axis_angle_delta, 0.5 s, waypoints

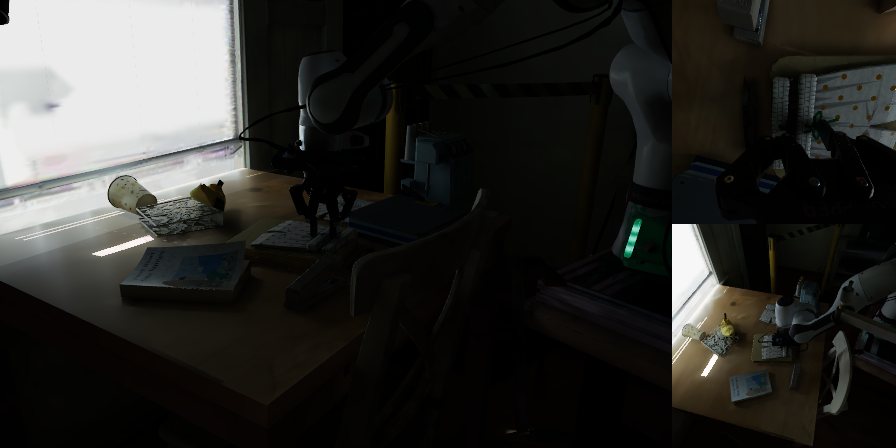R 445 446 55, 0 0 -100, 87 50 0, 38. Camera -438 1104 449, 75 -58 -33, -62 -79 0

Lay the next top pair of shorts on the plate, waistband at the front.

position: 0.0 0.1 -0.2; rotation: -0.04 -0.35 -0.94 0.7; gripper: 3.8
